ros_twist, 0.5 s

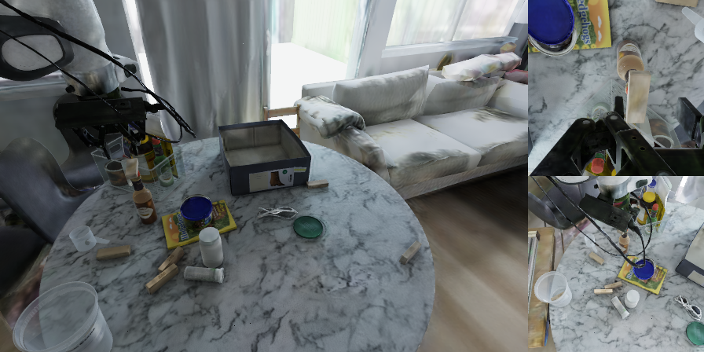R 487 68 253, 11 17 -98, -82 58 1, 54. Camera 237 -516 577, 66 47 -58, 58 -81 0

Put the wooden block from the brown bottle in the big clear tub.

twist: {linear: {x: 0.011, y: 0.013, z: -0.088}, angular: {x: -0.01, y: 0.00, z: 0.06}}
gripper: {position: 0.054}
